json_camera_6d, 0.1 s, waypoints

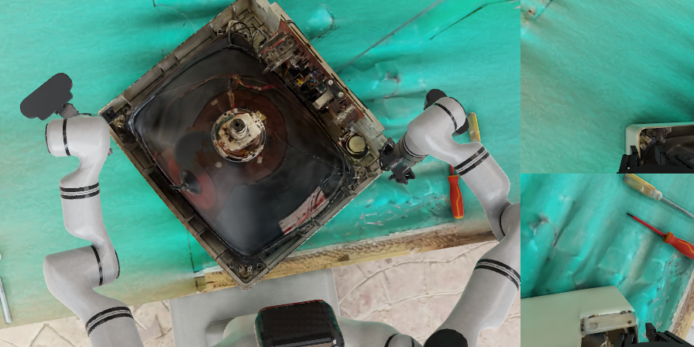R 274 -5 1361, -5 24 97, 61 78 -16, 19. L -319 -101 1292, -11 -15 98, 78 -63 -1, 28. Camera 1449, 8 -8 -99
{"right": {"position": [0.274, -0.005, 1.361], "rotation": [0.793, -0.580, 0.188, 0.607, 0.778, -0.161], "gripper": 0.019}, "left": {"position": [-0.319, -0.101, 1.292], "rotation": [-0.618, -0.764, -0.183, 0.778, -0.628, -0.006], "gripper": 0.028}}

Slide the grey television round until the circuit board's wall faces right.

{"right": {"position": [0.275, -0.003, 1.360], "rotation": [0.793, -0.580, 0.187, 0.607, 0.778, -0.163], "gripper": 0.017}, "left": {"position": [-0.323, -0.096, 1.292], "rotation": [-0.619, -0.764, -0.183, 0.777, -0.629, -0.005], "gripper": 0.028}}
